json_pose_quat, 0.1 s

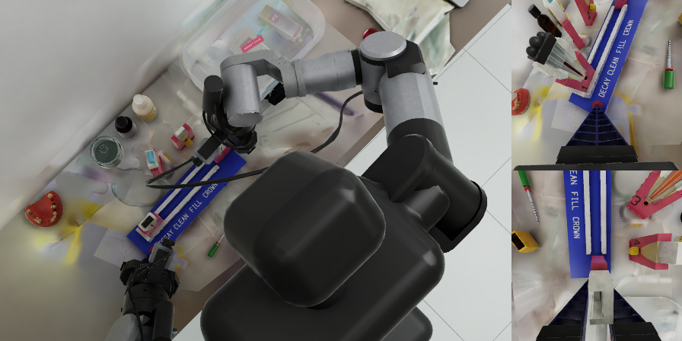R 338 -116 46, -2 25 -97, 100 8 0, 27. L 274 168 28, 51 -44 -74, -83 -46 -30, 0. Camera 55 67 1439, 14 -13 -98, -69 -72 0
{"right": {"position": [0.338, -0.116, 0.046], "rotation": [0.092, -0.672, -0.730, -0.084], "gripper": 0.027}, "left": {"position": [0.274, 0.168, 0.028], "rotation": [0.044, 0.775, -0.518, 0.360], "gripper": 0.000}}

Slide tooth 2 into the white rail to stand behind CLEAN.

{"right": {"position": [0.341, -0.129, 0.047], "rotation": [0.071, -0.674, -0.732, -0.067], "gripper": 0.004}}
